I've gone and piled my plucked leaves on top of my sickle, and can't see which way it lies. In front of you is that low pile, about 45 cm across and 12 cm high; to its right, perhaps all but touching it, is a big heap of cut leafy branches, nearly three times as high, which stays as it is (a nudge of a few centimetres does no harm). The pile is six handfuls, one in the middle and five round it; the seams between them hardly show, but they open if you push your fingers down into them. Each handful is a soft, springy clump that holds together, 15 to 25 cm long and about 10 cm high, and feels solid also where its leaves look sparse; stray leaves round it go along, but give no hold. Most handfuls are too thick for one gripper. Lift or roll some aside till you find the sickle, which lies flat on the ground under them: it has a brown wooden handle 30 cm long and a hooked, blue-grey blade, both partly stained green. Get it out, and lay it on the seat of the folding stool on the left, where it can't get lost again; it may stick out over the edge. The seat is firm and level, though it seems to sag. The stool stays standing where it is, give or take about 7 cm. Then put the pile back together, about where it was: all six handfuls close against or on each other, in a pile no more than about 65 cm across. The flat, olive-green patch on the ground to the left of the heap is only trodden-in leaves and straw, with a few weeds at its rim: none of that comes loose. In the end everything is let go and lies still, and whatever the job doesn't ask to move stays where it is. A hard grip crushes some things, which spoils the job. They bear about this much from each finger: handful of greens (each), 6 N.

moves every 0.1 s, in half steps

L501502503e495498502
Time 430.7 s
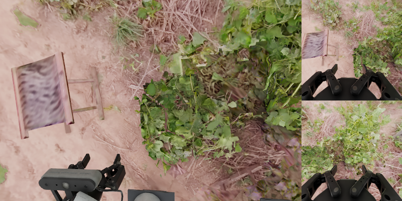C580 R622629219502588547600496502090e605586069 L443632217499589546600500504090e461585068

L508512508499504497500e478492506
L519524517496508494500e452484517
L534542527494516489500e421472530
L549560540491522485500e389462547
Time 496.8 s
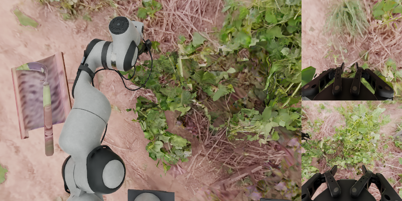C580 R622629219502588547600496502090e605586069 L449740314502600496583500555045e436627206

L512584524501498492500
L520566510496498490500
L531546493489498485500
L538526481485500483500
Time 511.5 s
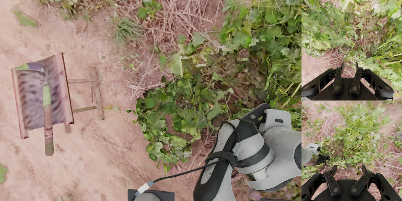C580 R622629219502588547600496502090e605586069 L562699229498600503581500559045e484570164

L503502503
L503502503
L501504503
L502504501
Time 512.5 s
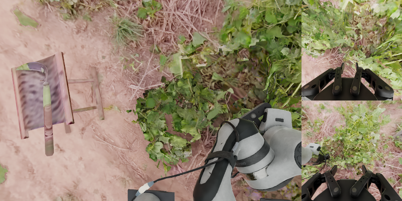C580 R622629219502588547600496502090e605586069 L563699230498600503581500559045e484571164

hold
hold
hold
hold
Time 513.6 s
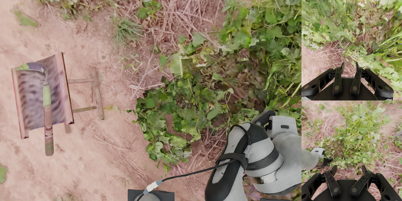C580 R622629219502588547600496502090e605586069 L570704222497600500575502566045e488573165

L556542474506480500500
L553542481508480501506
L553542483510478502506
L561546478510476502506
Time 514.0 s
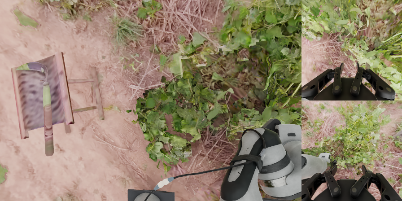C580 R622629219502588547600496502090e605586069 L579710215497600499568503573051e494577167

L553538483510482502500
L555544482508482501500e553532498
L559548483508478501500
L567554480509476499500
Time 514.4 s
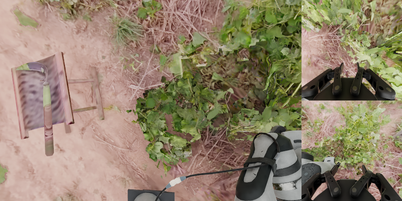C580 R622629219502588547600496502090e605586069 L586716210495600500561503579051e501582167

L556546484507480499500
L557554489507480499500
L557560498506478500500
L558562502508476501500
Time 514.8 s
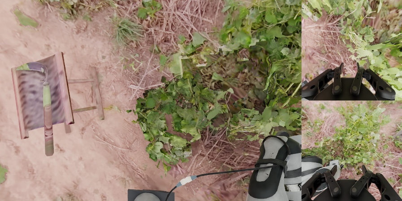C580 R622629219502588547600496502090e605586069 L594723206495600499552503585051e508588168

L562574508508476501500
L562582513507478503500
L556578517507480503500
L556580521507480503500
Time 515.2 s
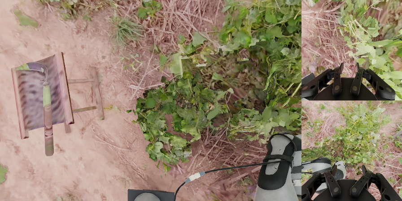C580 R622629219502588547600496502090e605586069 L602734205494600499543503590051e516598169

L555582525507478505500e560592497
L548572524507480505500e555588493
L541568528507478505500
L534564527507476505500
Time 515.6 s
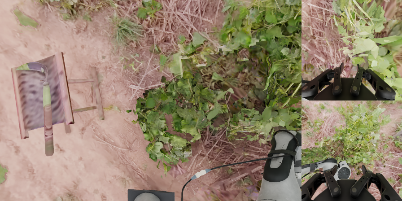C580 R622629219502588547600496502090e605586069 L608745208491600500535503594051e523610169

L505546539506472507500
L481530551505468509500
L459514557504468510500
L448502558504468510500
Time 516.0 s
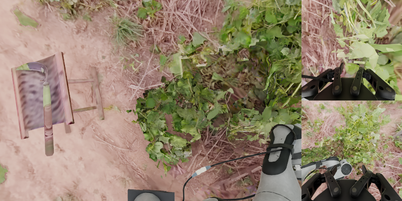C580 R622629219502588547600496502090e605586069 L604750215486599500521503598051e525616170

L441496549504468510500
L434496540504468510500e498482495
L428494522502472512500e499472487
L423492509504478512500
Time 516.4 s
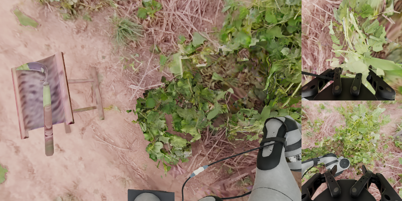C580 R622629219502588547600496502090e605586069 L597751221482598498509504600051e525616171

L419488492503482514500
L414482477503482514500
L410478471503482514500
L406474472503482514500e495434461
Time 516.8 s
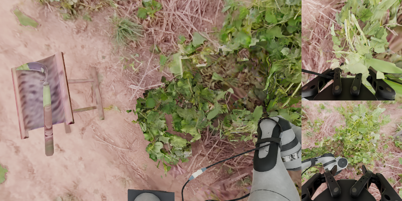C580 R622629219502588547600496502090e605586069 L588752220477597496502504600051e524613170

L402474470503482514500e497436455
L401474472502484516500
L402474470502484516500
L404476471501484513500
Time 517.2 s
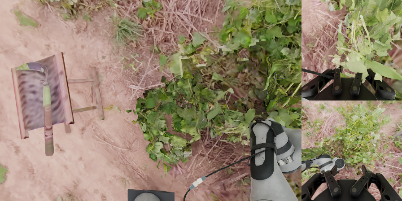C580 R622629219502588547600496502090e605586069 L578751217471595494496505600051e525608166

L403476473501482513500e492446462
L401476472501482513500e493448458
L400474474503484514500
L402474470503486514500
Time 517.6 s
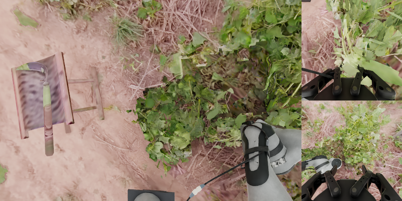C580 R622629219502588547600496502090e605586069 L567750214465593492488505599051e525605162

L406472470501486513500
L410472471501484513500e492454462
L441454480502490505506e489450459
L472436489503496499506
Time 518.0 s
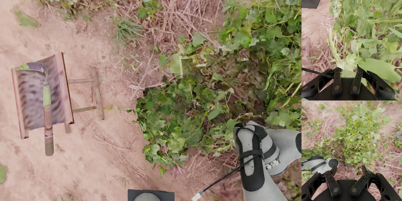C580 R622629219502588547600496502090e605586069 L559748212462592489483504598054e524601159

L502410494503504493511
L517388496501508487505
L508368497499514482511
L492354494498520478506e423384457
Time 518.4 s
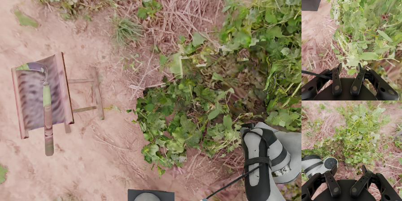C580 R622629219502588547600496502090e605586069 L565735214468594492489505599065e520593156

L465344490499524476513e397368451
L447338482498528473508
L430342482500530474512
L415346486502532475506
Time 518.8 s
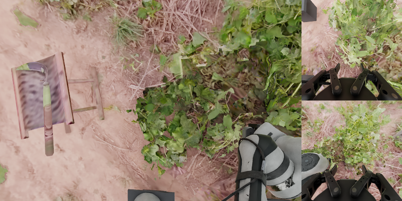C580 R622629219502588547600496502090e605586069 L563712215479598494504507600078e506578151

L399354499505534478508
L390362504506536481500
L388370508508536482507
L390374509508536482505
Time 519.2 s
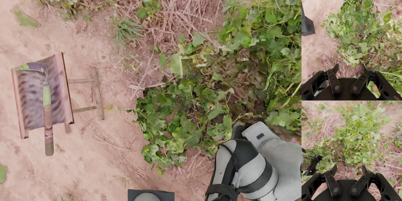C580 R622629219502588547600496502090e605586069 L551691219488599498523505597085e486565146

L401390504507532483507
L411402500505528487500
L436438493504518491500
L456468491504512495500
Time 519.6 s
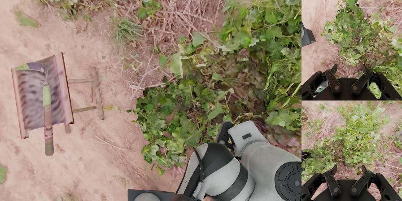C580 R622629219502588547600496502090e605586069 L541676221496600500534502594090e468560142

L472494490504506500500
L480504492505504504500
L483506495505504504500
L484504498506504502500
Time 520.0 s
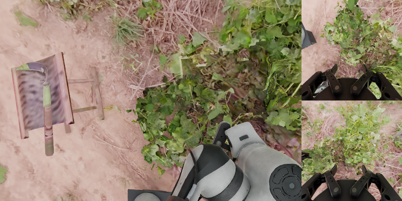C580 R622629219502588547600496502090e605586069 L539676220495600500536502593090e466560141

L488502497
L493498497
L497494497
L499494497
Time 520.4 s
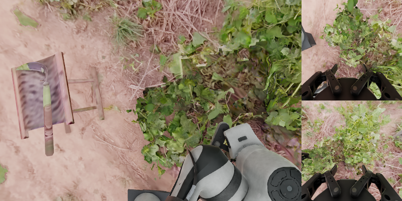C580 R622629219502588547600496502090e605586069 L538677220494600501538501593090e465559141

L501494498
hold
hold
hold
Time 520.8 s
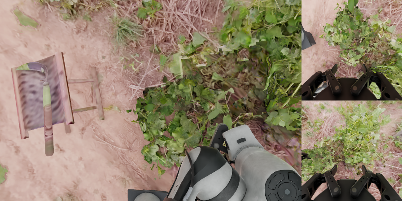C580 R622629219502588547600496502090e605586069 L538676219496600502537500593090e463559141

L501504503
hold
hold
hold
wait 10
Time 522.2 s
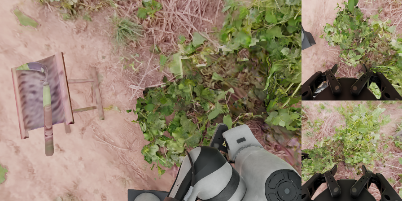C580 R622629219502588547600496502090e605586069 L538677219495600502537500593090e464559141

hold
hold
L502496501
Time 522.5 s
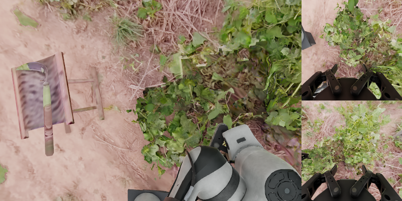C580 R622629219502588547600496502090e605586069 L538677219495600502537500593090e464559141

done
